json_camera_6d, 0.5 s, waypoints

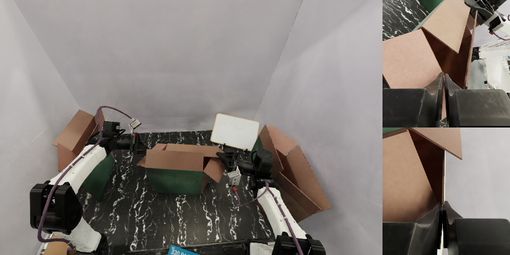R 123 127 710, -94 -20 28, 3 -86 -51, 2. L -183 113 723, 97 6 23, 23 -6 -97, 0. Camera 867, 1 -71 -71
{"right": {"position": [0.123, 0.127, 0.710], "rotation": [-0.339, 0.467, -0.817, 0.031, -0.862, -0.505], "gripper": 0.002}, "left": {"position": [-0.183, 0.113, 0.723], "rotation": [0.039, -0.996, 0.076, 0.232, -0.065, -0.971], "gripper": 0.000}}

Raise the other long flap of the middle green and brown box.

{"right": {"position": [0.116, 0.109, 0.701], "rotation": [-0.355, 0.165, -0.920, 0.068, -0.977, -0.201], "gripper": 0.000}, "left": {"position": [-0.184, 0.104, 0.710], "rotation": [0.077, -0.996, -0.034, 0.295, 0.055, -0.954], "gripper": 0.000}}
